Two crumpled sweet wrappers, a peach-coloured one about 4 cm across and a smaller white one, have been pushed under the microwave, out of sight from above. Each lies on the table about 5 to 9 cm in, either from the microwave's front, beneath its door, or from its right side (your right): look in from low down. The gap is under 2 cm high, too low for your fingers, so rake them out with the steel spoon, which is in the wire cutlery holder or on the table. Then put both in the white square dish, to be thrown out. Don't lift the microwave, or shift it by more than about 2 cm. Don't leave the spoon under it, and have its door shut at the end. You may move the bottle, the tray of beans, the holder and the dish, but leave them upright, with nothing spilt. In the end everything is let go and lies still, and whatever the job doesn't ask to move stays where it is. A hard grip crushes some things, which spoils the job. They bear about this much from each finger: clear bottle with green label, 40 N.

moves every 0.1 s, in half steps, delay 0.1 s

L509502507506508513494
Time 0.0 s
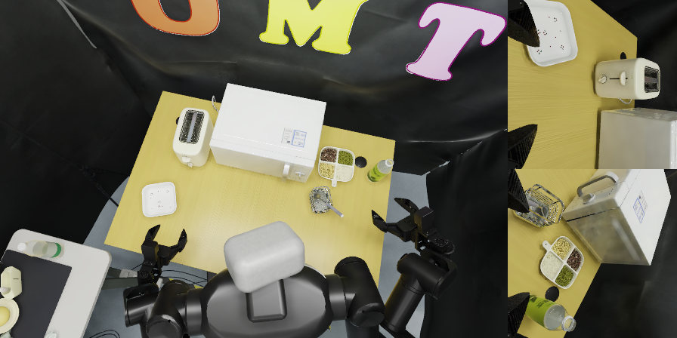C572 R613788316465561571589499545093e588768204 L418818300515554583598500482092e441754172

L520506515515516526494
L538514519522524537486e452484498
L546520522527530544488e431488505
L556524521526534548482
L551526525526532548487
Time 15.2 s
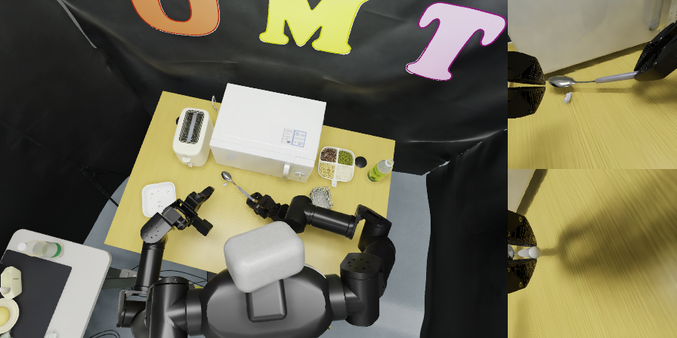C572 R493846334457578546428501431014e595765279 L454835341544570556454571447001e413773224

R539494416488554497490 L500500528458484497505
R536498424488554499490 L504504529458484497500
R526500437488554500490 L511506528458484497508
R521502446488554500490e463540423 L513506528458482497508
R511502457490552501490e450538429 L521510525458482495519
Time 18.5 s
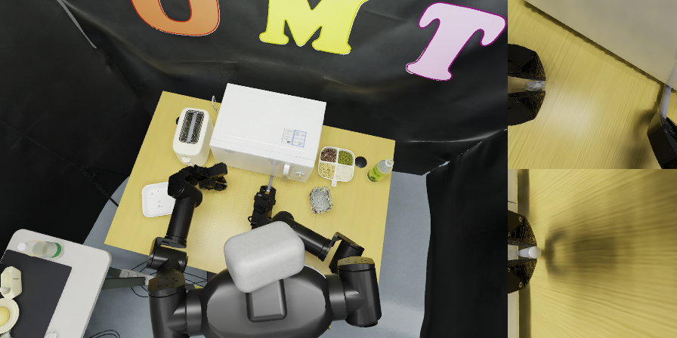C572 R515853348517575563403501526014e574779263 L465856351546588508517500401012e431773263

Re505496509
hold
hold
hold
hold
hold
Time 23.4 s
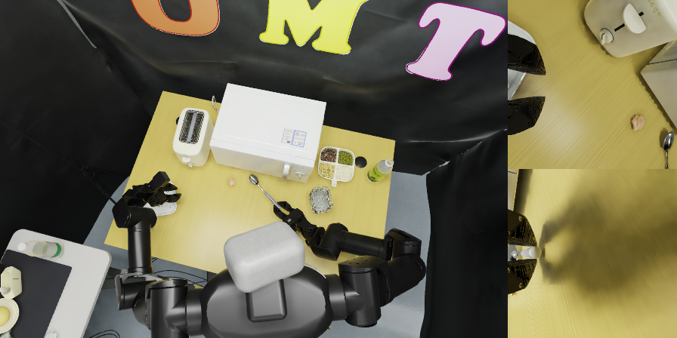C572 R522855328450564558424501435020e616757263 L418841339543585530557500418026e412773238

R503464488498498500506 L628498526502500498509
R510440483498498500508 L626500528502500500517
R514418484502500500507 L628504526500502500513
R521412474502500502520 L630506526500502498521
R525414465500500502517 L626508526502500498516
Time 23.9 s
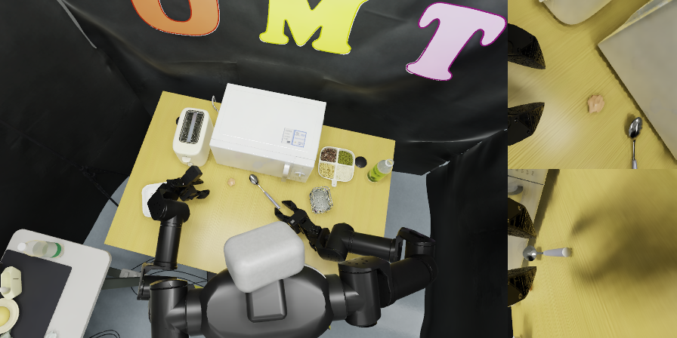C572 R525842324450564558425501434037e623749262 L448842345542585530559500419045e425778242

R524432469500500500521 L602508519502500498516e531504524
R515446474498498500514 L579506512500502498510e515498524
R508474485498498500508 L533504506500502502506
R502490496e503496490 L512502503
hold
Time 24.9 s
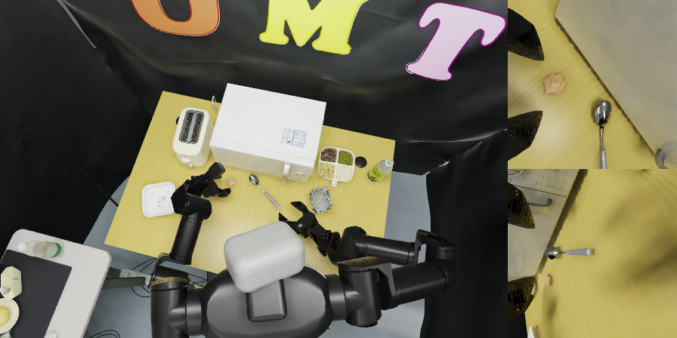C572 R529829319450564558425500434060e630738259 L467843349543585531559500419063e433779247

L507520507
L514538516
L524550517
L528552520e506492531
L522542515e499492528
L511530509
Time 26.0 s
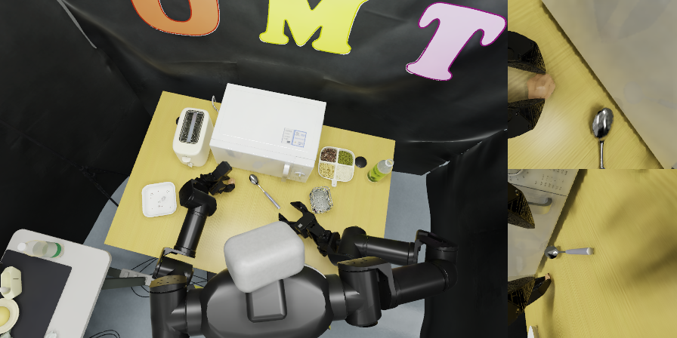C572 R529829318449564557425500434060e630738259 L472856354543585531559500419031e435778254

L500500498500500500484
L500500500500500500484
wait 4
L496482498
L491464495
L463446489
L442440483
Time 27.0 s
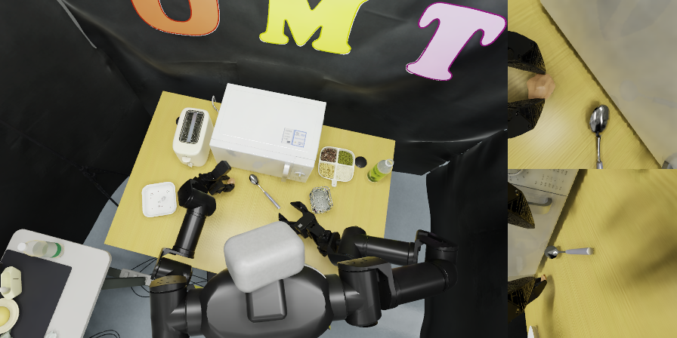C572 R529829318449564557425500434060e630738259 L471851353544585530558499419031e433778252

L408462478e429486469
L394484475e426484465
L379500471
L385500469
L385500469
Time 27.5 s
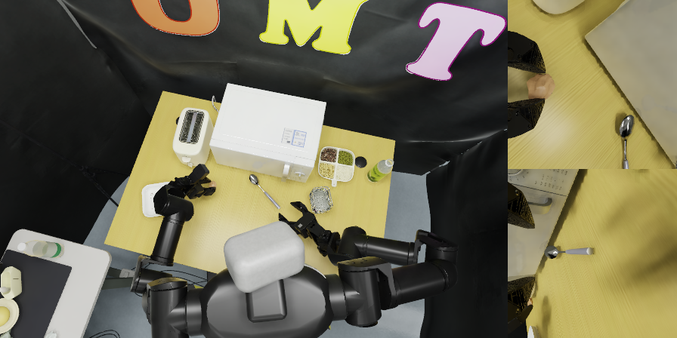C572 R529829318449564557425500434060e630738259 L446844346544584531558500418031e417774244

L383500469
L381502467
L381502467
L381502467
L383502469
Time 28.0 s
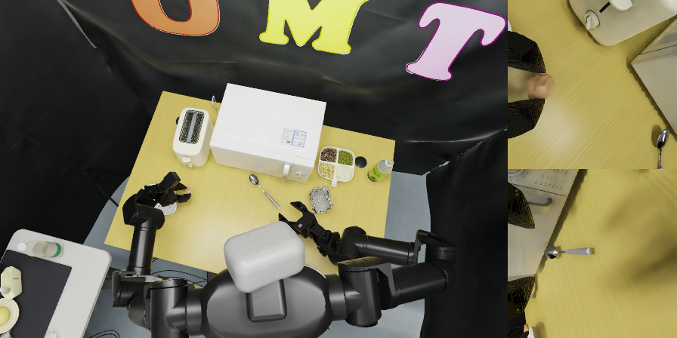C572 R529829318449564557425500434060e630738259 L419844339544584531558500418031e406769237

L381502467
L381502467
L389508468
L399516471
L432532481
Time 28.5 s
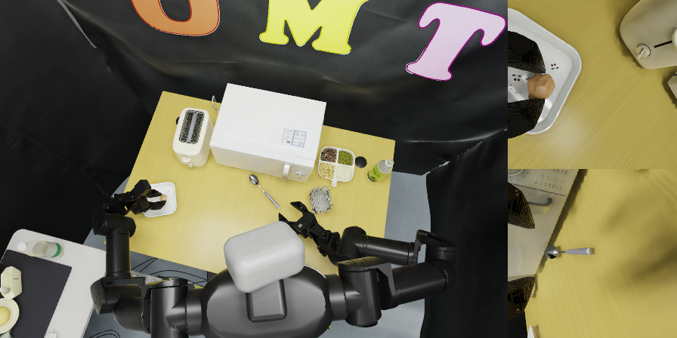C572 R529829318449564557425500434060e630738259 L393846331544585531558500418031e399763236

L455546490
L481544494
L491536495
L496518500
L498506500
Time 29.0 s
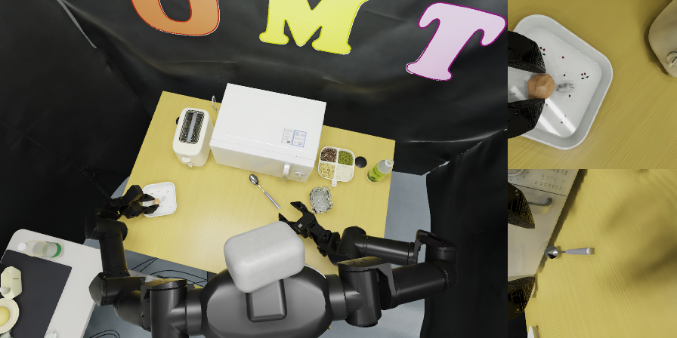C572 R529829318449564557425500434060e630738259 L387854329543585531559500419031e398762241

hold
hold
hold
L500502500500500500516
L500502500500500500516
L502502500500500500513
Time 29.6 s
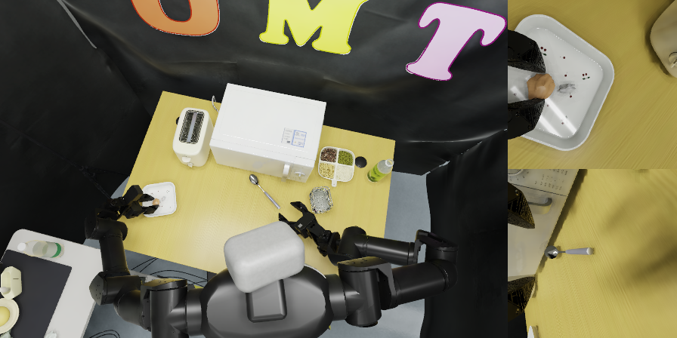C572 R529829318449564557425500434060e630738259 L387854330543585531559500419037e398762242

L502500500500500500506
hold
hold
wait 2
L498480498
L496458498
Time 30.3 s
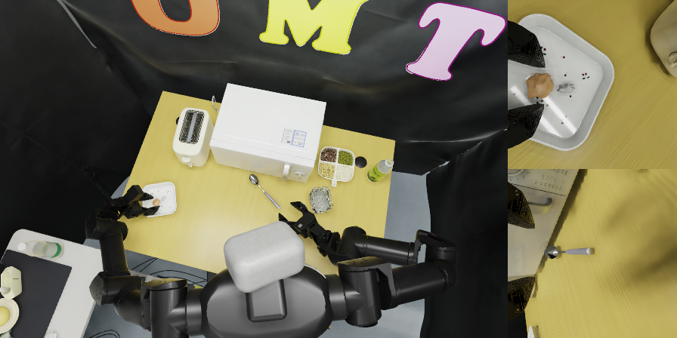C572 R529829318449564557425500434060e630738259 L387854329543585531559500419046e398762241

L486426496502500500505
L483408494502500502505
L479400491502500502516
L479400491502502502514
L481418492502500502517
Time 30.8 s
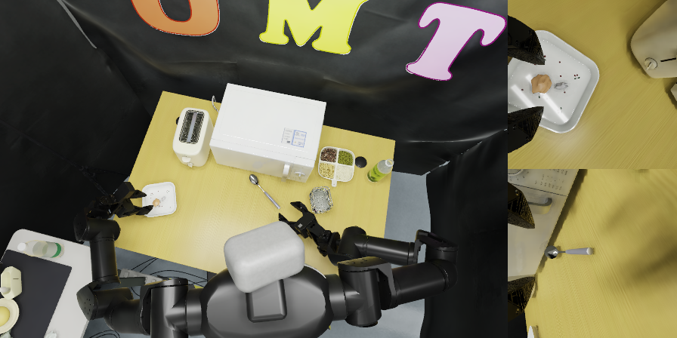C572 R529829318449564557425500434060e630738259 L385835327543585531559499419056e393758232

L484436496502500502511
L490468497500500500506
L494486499
hold
hold
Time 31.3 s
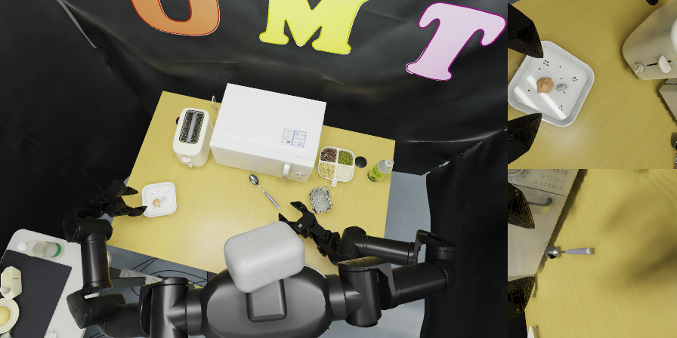C572 R529829318449564557425500434060e630738259 L383825326543585531559500419069e390754228

hold
hold
hold
hold
hold
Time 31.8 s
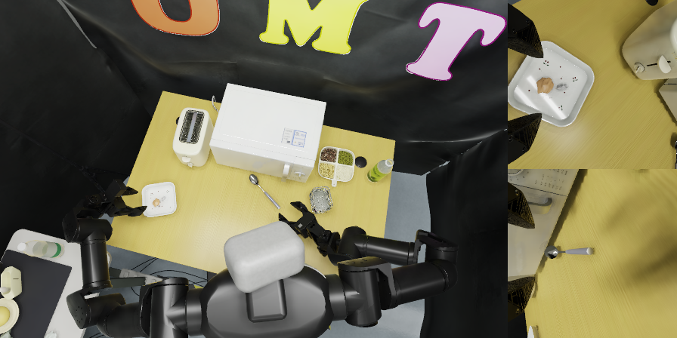C572 R529829318449564557425500434060e630738259 L383825326543585531559500419069e390754228

hold
hold
hold
hold
hold
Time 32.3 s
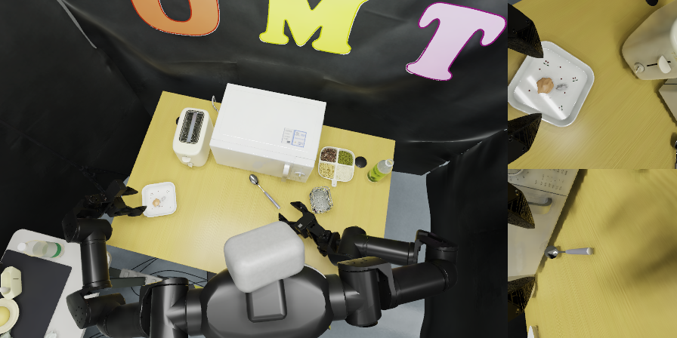C572 R529829318449564557425500434060e630738259 L383824326543585531559500419069e390754228

hold
hold
hold
hold
hold
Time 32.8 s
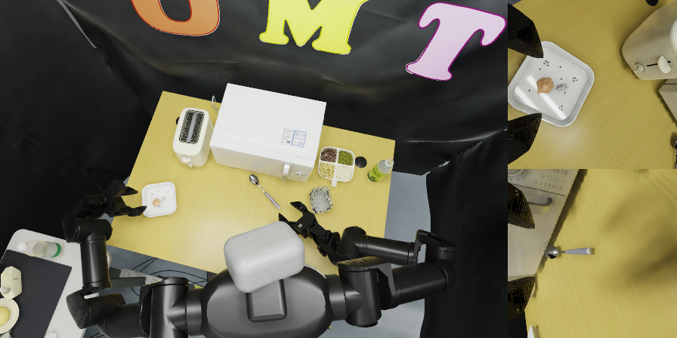C572 R529829318449564557425500434060e630738259 L383824326543585531559500419069e390754228

done
